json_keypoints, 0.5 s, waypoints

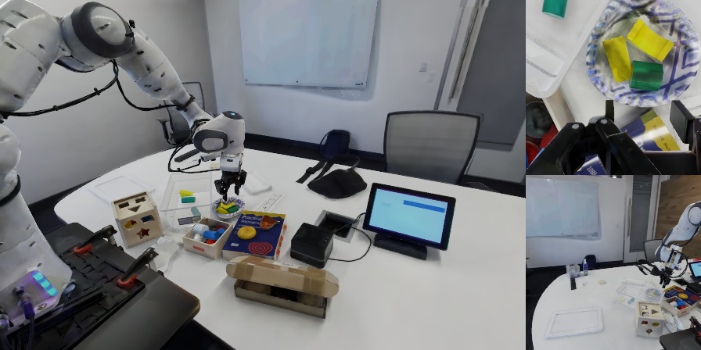R 622 -49 122, 5 17 -98, 96 -28 0, 55. Camera -60 -638 660, 75 48 -45, 52 -85 -4
{"arm": {"points": [616.2, -69.7, 239.9, 585.9, -38.2, 122.1, 658.0, -59.3, 121.8]}}

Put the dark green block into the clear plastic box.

{"arm": {"points": [634.6, -54.7, 200.2, 607.4, -17.7, 83.2, 675.0, -49.9, 81.3]}}
